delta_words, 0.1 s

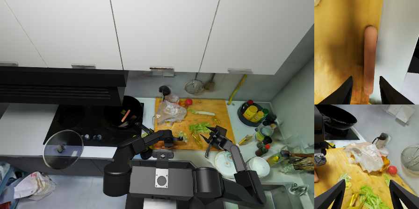R 346 1127 566, -66 26 70, 59 -40 71, 63. L 114 1332 553, 10 99 1, 6 1 -100, 39. Camera 1368, 1 82 57, 100 -2 0

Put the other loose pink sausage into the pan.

R right 0 tipaway 0 open 1 L right 7 down 26 near 5 cw 1 tipleft 2 open 1
